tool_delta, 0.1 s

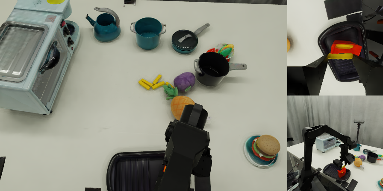R 73 666 149, -4 100 3, -30 2 -95, 49. Camera 769, 0 87 49, 100 0 0

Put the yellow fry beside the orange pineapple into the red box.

R501517500497497508496
